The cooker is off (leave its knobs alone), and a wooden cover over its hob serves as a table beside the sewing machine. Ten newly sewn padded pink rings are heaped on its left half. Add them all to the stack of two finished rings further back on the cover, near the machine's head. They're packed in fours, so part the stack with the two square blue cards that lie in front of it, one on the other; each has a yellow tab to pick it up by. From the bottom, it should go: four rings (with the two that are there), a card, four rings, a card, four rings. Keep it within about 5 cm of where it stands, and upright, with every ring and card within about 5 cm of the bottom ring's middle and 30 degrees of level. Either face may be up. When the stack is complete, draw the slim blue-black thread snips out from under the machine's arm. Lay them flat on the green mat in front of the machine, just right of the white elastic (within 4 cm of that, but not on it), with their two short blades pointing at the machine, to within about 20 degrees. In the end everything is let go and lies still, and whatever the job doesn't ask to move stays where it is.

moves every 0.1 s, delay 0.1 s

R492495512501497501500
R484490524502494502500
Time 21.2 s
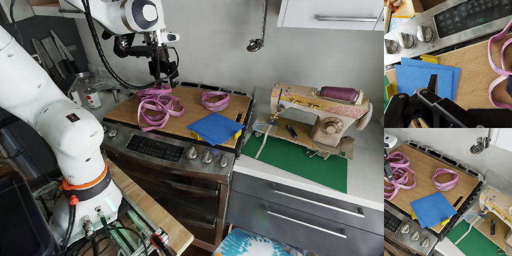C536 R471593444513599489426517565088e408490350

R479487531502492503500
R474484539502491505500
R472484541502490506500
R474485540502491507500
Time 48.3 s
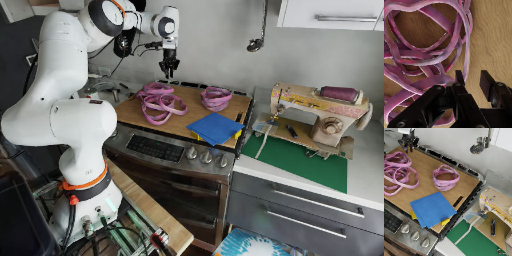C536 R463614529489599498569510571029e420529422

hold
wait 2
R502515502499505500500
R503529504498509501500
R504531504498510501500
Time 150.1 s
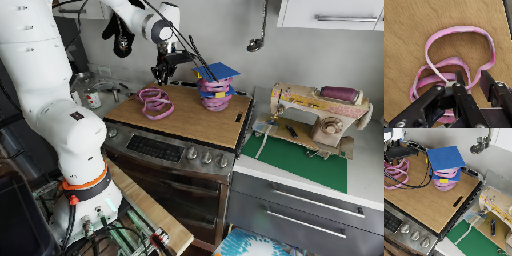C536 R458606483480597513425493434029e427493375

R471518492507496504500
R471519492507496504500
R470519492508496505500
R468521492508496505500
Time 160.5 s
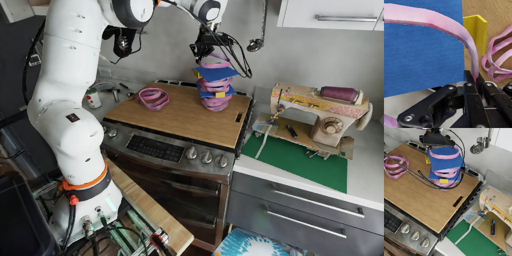C536 R505586510475593527408486463007e451511396

R516505499495504496494
R515504498495504496494
R515503498495504496494
R515504498495504496494
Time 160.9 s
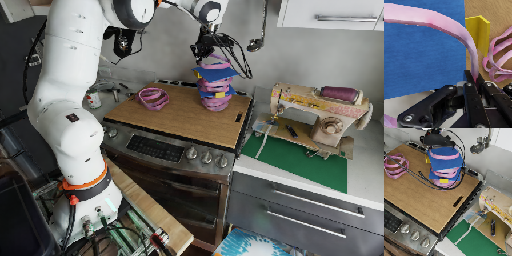C536 R506587510476593527408486464007e451512396

R512503499496503497494
R507503500497502498494
R502502500
hold
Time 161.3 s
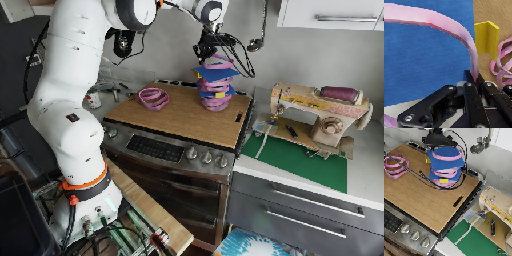C536 R509588510480595525406488467007e452513397

R498499498
R498499498
R499499498
R499499498
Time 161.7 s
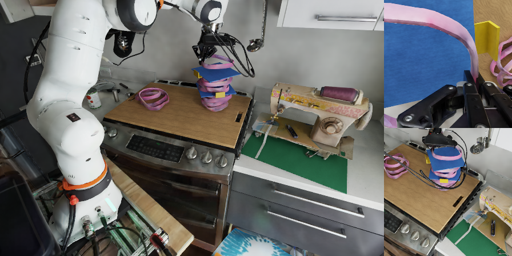C536 R509588510480595524406488468007e452513398

R499499498
R499499498
R499499498
R499499498
R499508503501502500494
R499518508502504500494
R499524509502505500494
R499528509502505500494
R498525507502503501494
R498520505502502501494
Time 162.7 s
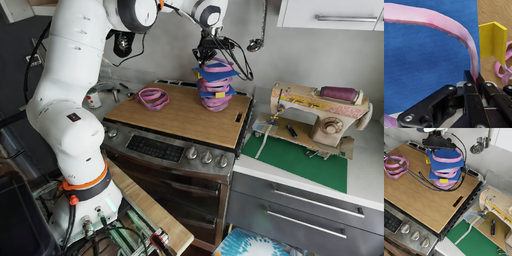C536 R509594511481595524405488471007e452514399

R498512503502502501494
R497507501503502500494
R497504501503501500522
R496503501503501501522
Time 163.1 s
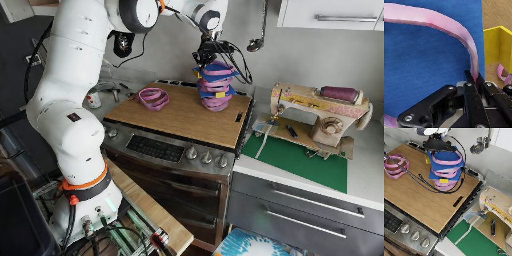C536 R509597511481595524405488471013e452515399

R495501501503501501522
R495500501503501501510
R498489498
R500478495
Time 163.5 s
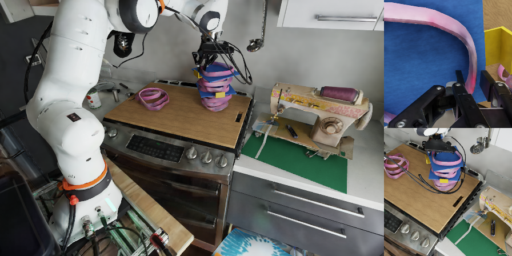C536 R510596511482595525405489472029e452514398

R490465487502505501500
R479456479501509502500
R460453469500515503500
R445454462499519504500
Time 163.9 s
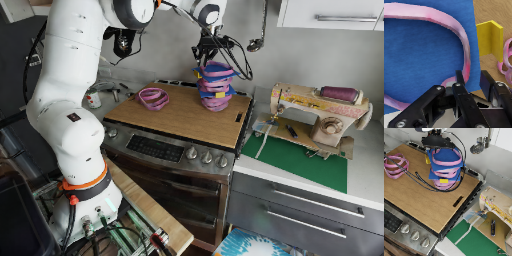C536 R508586509484595527403489478029e448509394

R439474466499519504500
R440494472500519503500
R451509479500516502500
R459526486500514501500
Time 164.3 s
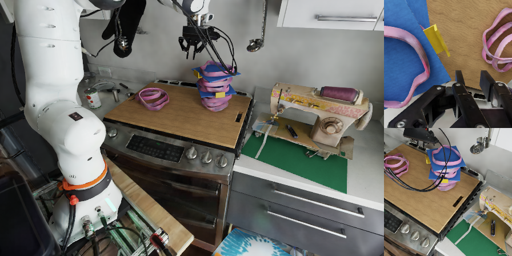C536 R491579502486595528401486497029e438499385

R466534491500512501500
R469539495500511501500
R476529496501508501500
R476528498501508501500
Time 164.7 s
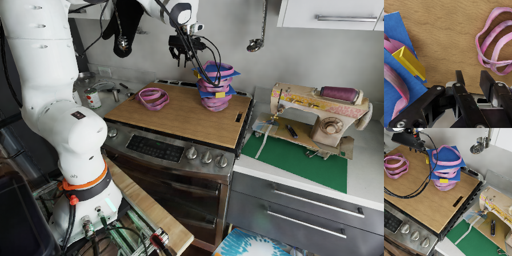C536 R482590501488595528401485507029e433497382

R475527498501509501500
R471531499501511501500
R475524499501508501500
R474526499501508500500
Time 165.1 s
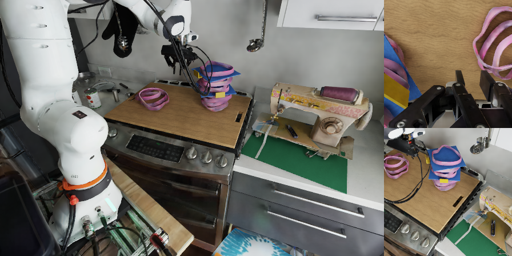C536 R476600501489595528402485516029e432497383

R475528500501509500500
R473533501501511501500
R478527500501508501500
R478529502500508500500
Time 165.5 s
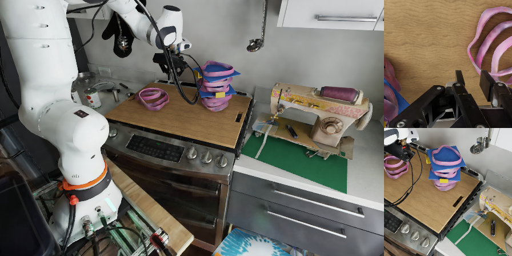C536 R468608501491595529404484524029e430497384

R478533504500509500500
R477537506500510500500
R481533505500507500500
R484530505500506500500
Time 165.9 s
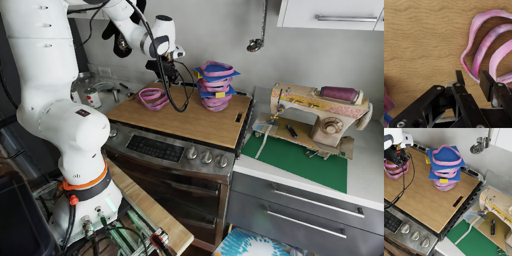C536 R461617501493595529407483532029e430498386

R488526504500506500500
R490522504500506499500
R490520504500505499500
R491518504500504499500
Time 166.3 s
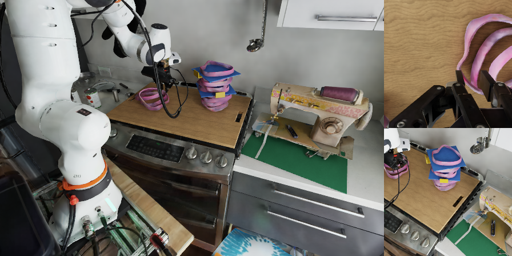C536 R457623502494595529409482537029e430500389

R493515503500503499500
R495514503500503499500
R496513502
R496513502501503499500
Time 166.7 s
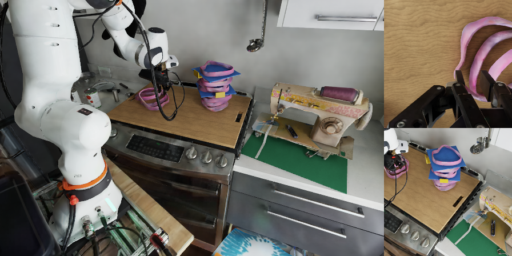C536 R455626502494595529410482539029e429500390

R496513502
R497511502
R498508503
R499506503
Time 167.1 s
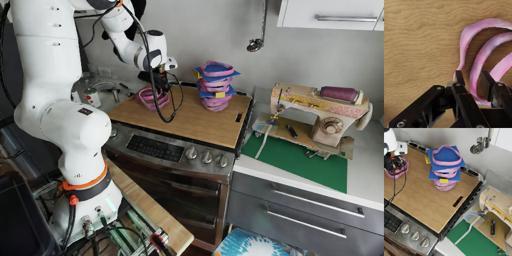C536 R454628502494595529410482541029e429501391

R500505503
R500505503
R500505503
R500505502
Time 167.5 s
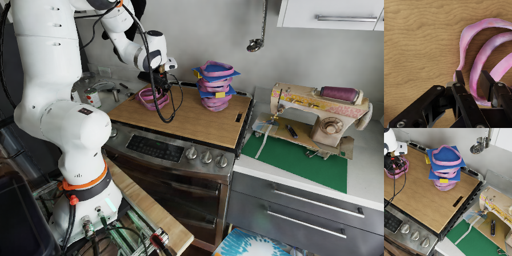C536 R454628503495595530411482541029e429501392

R499504501
hold
hold
hold
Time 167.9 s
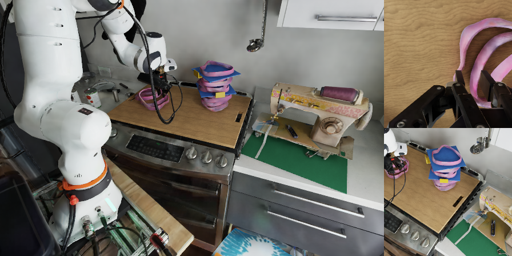C536 R453630503495595530411483541029e429502393

R501498500
R501498500
R501498500
R501498500
R501498500
R501498500
R501498500
R497512499501505495500
R492527498502510491500
R490529497502510492500
R488537498502508494500
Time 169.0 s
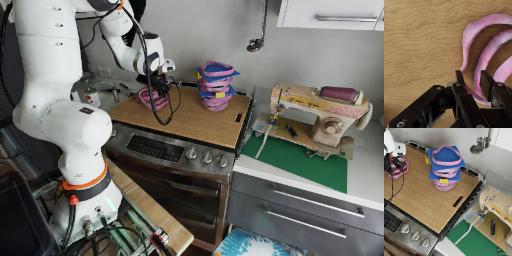C536 R453633503504595532413488548029e428503395

R494539501501505495500
R503536504501504496500
R507534506500502497500
R507527507
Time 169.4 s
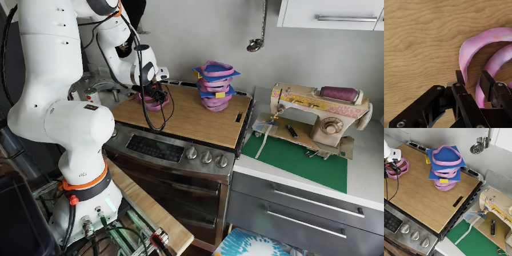C536 R450643503508594533415490551029e425506400

R507521509
R506513507
R504508504
R504505502500500499493
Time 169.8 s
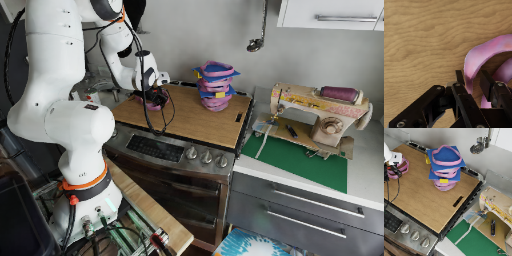C536 R451647504509594532415490551029e426509404

R504504502500500499493
R504503502500500499493
R504503502
R504504502500500499479
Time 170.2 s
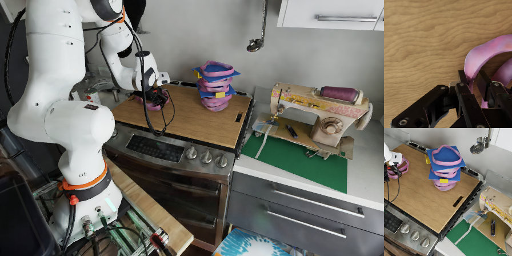C536 R451647504509594533415490551021e426509404

R504504502500500499479
R503504502500500499481
R502504502500500499492
R501503502500500500493
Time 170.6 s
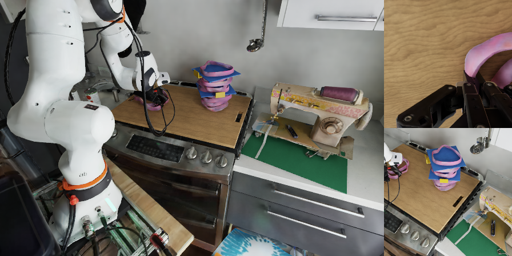C536 R451647504509594533415491551007e426509404

R501503502500500500493
R502492501500500500494
R502481501
R507464500499502500494
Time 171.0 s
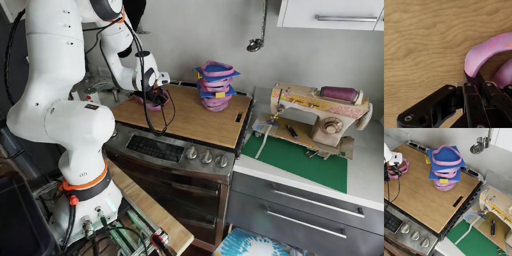C536 R452647505510594533415491552007e425509404

R510448497498503500494
R515430494496505500494
R518417490495506501494
R519411487495507501494
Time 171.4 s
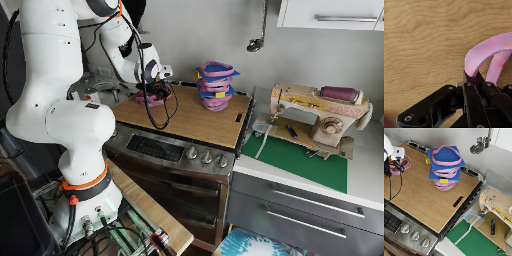C536 R458634507513594531417493555007e424505399

R520411486495507501494
R522415485495507501494
R524419485495508500494
R530424485494509500494
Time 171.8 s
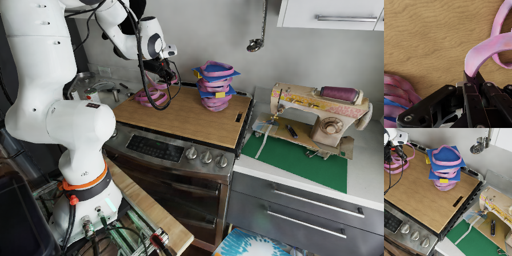C536 R467609506516595526421496561007e424499388

R534428484493510500494
R543435483493511500494
R549440482492512499494
R549454483493511499494
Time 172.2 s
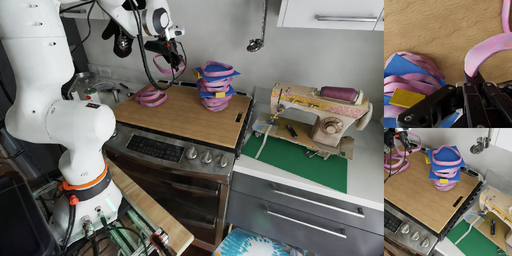C536 R483589503520596517429502571007e426497384

R546465485493511499494
R543476488493510500494
R530486493494508500494
R531491495494508500494
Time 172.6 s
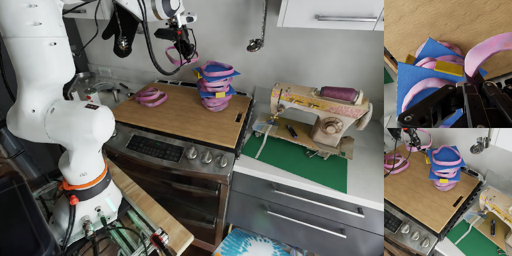C536 R497581500523597510437507577007e429498387

R534494495494508500494
R540493493493509500494
R533493494494507500494
R534494495494508500494
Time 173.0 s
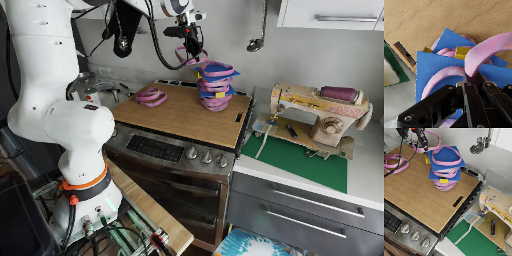C536 R507581498525597504443512581007e431502392

R535496495494508500494
R537497494494509500494
R531497495495508501494
R528499496496507501494
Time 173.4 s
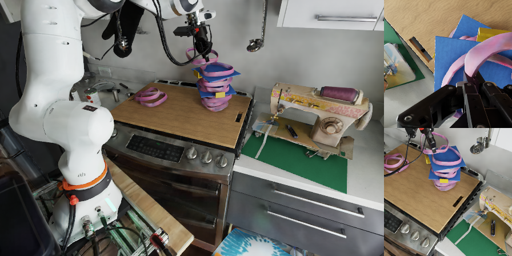C536 R519581497527596497450517585007e435506398

R522499498496506502494
R518499498497506502494
R515498498498505503494
R511497498498504503494
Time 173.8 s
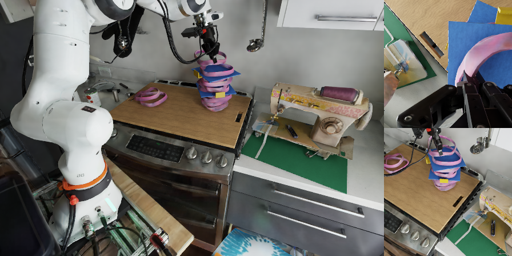C536 R528583496529595491455522587007e439512403

R508497498499504504494
R505496498499503504494
R503496499500503504494
R503496498500503504494
